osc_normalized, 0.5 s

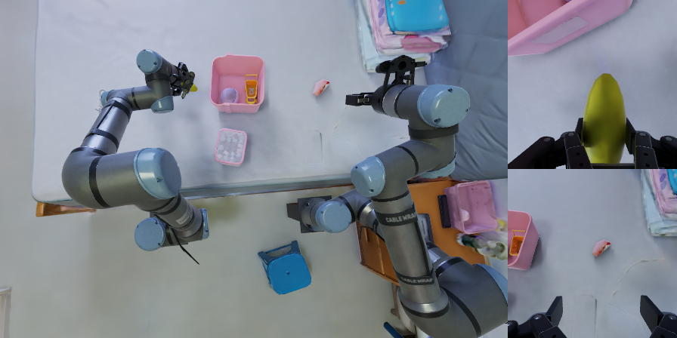R 379 -400 425, 47 -2 -88, 0 -100 2, 88. L 635 216 93, 25 -15 -96, -85 45 -29, 47. Camera 90 -6 1091, 13 -5 -99, -9 -100 4

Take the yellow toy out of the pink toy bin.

[0.000, 0.000, 0.000, 0.000, 0.000, 0.000, -1.00, 0.000, -0.006, -0.003, 0.000, 0.000, 0.000, 0.84]
